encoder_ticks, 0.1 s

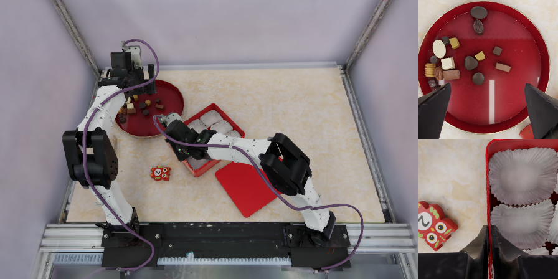R joints 60 125 96 -20 11 19, 290 161 67, 47 47 -75, 62 -78 -10, 3. L joints -1 105 90 -25 1 0, 507 300 179, 75 -2 -66, -2 -100 1, 88. Camera -158 16 959, 49 3 -87, 1 -100 -3
2735,3468,3136,1824,2178,2263,3,2035,3241,3070,1759,2055,2047,88

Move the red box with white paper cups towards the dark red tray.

2734,3473,3140,1818,2179,2263,0,2035,3241,3070,1759,2055,2047,89
